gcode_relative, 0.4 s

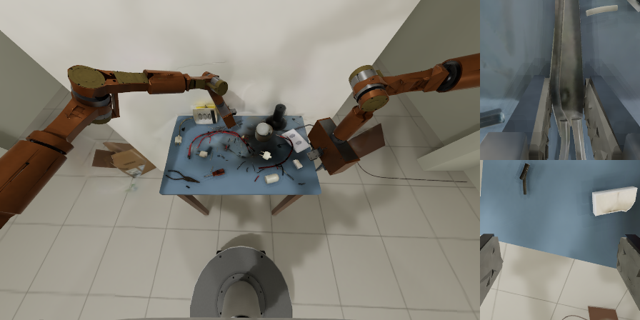R 560 -273 134, 1 -1 -100, 97 26 1, 49. L 851 60 15, 11 -22 -97, -91 -42 0, 12. Base. Head 0 62. Camera 299 2 640, 47 1 -88, 0 -100 0

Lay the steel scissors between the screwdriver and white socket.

T2 G91 G1 X-4.0 Y-0.9 Z18.7 A0.2 B0.4 C-0.2 S0.0
